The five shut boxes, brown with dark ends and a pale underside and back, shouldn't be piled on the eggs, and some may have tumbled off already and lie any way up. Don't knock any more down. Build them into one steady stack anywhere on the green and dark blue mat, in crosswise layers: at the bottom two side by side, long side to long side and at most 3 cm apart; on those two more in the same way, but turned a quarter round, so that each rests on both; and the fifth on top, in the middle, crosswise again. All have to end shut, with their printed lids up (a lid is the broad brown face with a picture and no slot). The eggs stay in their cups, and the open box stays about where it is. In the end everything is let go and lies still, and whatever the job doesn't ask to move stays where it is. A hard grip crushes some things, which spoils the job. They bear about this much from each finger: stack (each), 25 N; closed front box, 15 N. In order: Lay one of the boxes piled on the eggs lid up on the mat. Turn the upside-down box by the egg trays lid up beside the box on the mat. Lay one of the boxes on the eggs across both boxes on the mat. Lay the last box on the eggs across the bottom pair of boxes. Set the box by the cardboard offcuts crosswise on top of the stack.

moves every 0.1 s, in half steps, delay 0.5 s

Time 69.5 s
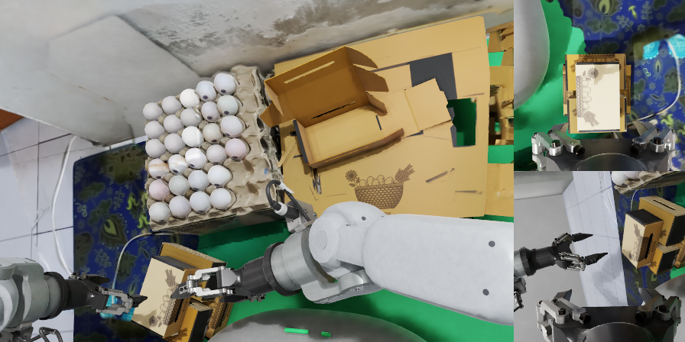C564 R406652238409533474536593490097e544571243 L359672241500600501405499532096e302548190

hold
hold
hold
hold
hold
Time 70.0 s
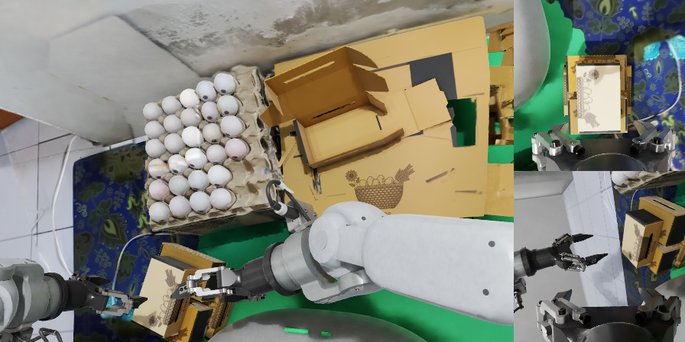C564 R406652238409533474536593490097e544571243 L359672241500600501405499532096e302548190

hold
hold
hold
hold
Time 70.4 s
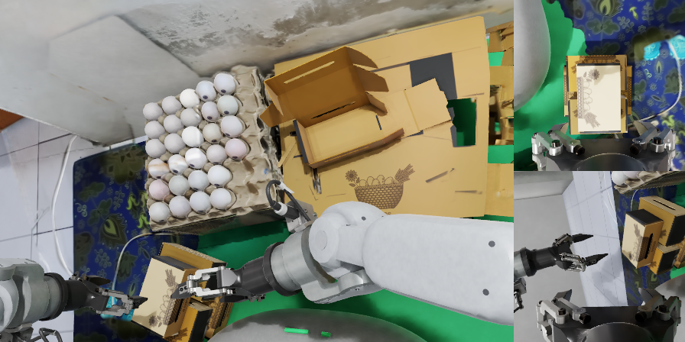C564 R406652238409533474536593490097e544571243 L359672241500600501405500532096e302548190

hold
hold
hold
hold
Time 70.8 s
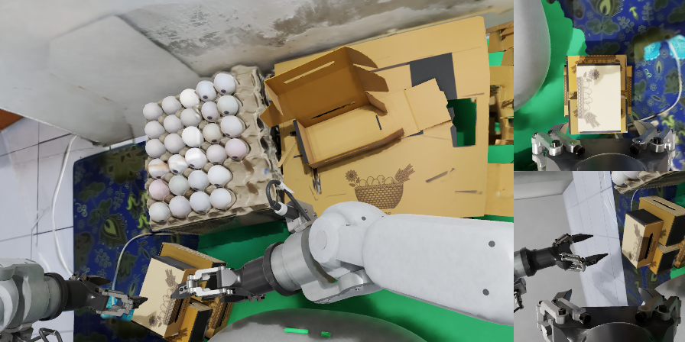C564 R406652238409533474536593490097e544571243 L359672241500600501405500532096e302548190

done
